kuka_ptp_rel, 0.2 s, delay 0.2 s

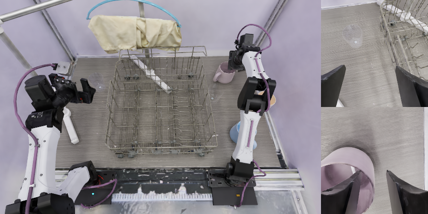R joints -11 146 135 -45 5 -4, 585 -431 67, 53 -18 -83, -17 -98 11, 45. L joints 14 55 52 -21 26 10, 320 318 268, 91 -21 -36, -22 -98 1, 89. Camera -112 -6 856, 50 1 -87, -1 -100 -1

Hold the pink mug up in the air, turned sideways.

R: PTP_REL {A1 -0.06, A2 -0.13, A3 -0.49, A4 0.37, A5 -0.03, A6 -0.05}
R: GRIP(44.4)
